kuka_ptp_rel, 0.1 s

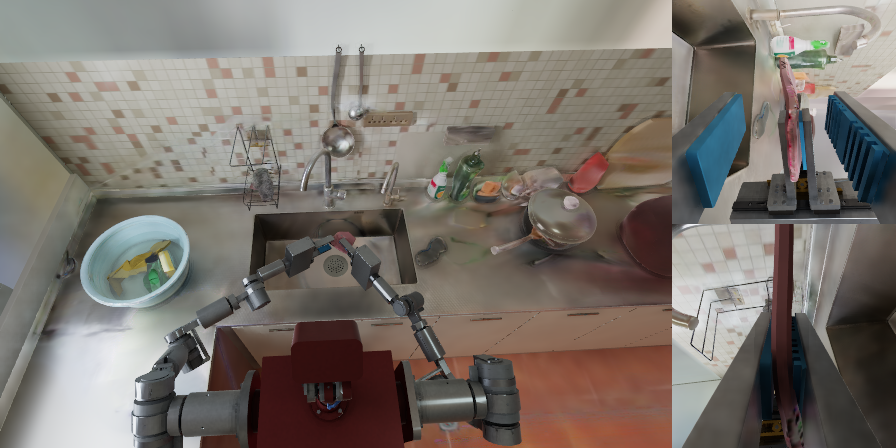R joints 115 -98 68 77 -150 18 70, 538 -69 352, 84 54 -6, -11 6 -99, 6. L joints -120 -79 154 -87 -18 12 -101, 540 -15 353, 53 -83 -18, 5 -18 98, 45. Camera -97 -2 1413, 56 -3 -83, -5 -100 1

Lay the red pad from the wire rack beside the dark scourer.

R: GRIP(0.0)
L: PTP_REL {A1 0.83, A2 2.44, A3 -1.85, A4 -2.38, A5 -6.58, A6 0.67, A7 6.43}
L: GRIP(44.2)
